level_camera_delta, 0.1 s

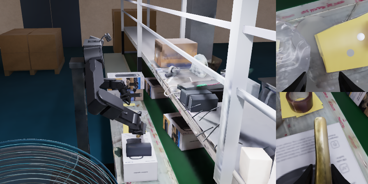R 12 830 1536, 16 68 71, 98 -2 -21, 24. L -73 846 2060, 40 92 -5, -12 -1 -99, 44. Camera 1011, 0 34 94, 100 0 0

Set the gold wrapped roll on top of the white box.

R493537493498501504476 L500500500500500500501
